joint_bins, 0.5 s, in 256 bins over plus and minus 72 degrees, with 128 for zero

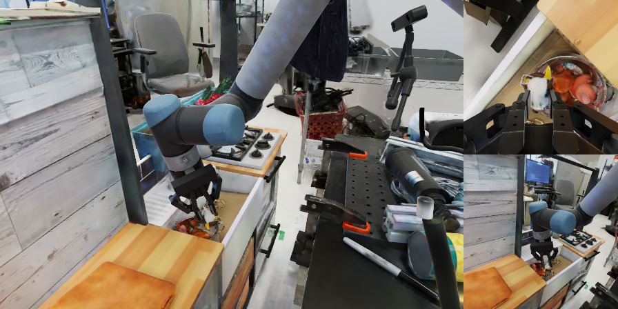R joints -184 -34 94 -140 -103 221, 609 41 128, -18 -21 -96, 67 69 -28, 22. Camera 312 572 587, 35 -82 -45, -92 -39 0

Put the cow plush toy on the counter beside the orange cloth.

130 120 131 133 128 130 1
